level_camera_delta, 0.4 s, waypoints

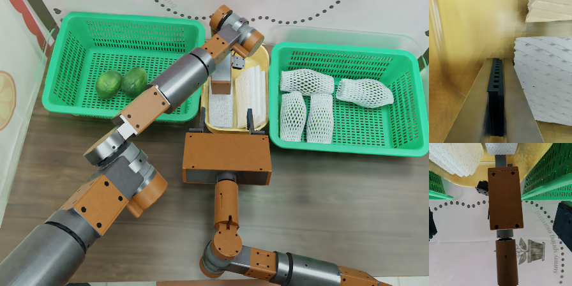R 38 683 307, 3 37 93, -100 0 3, 88. L 36 807 484, 5 98 20, -2 20 -98, 0. Camera 823, 2 94 34, 100 -2 0

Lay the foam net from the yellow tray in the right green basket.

L501495483493500501500
